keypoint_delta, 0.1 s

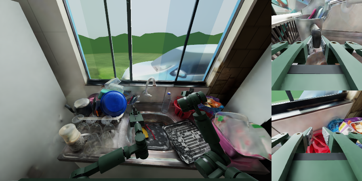R 435 417 605, 34 50 79, 91 4 -42, 31. L -16 562 564, -11 34 93, 99 0 12, 23. Base. Camera 631, 0 53 85, 100 0 0

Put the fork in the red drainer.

R485477478499497501490503504 L500500500496500500505500501 B500500500
